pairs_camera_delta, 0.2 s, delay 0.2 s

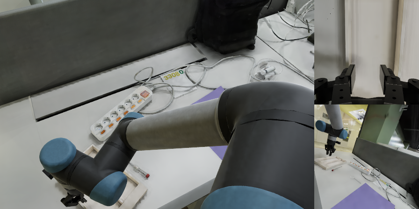R -220 283 747, 0 61 80, 62 -63 48, 32. Camera 853, 0 -61 -80

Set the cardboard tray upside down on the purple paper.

position x=-25 y=+18 z=-12 rotation rx=-0.1 ry=+0.0 rz=-0.2 grip=+1
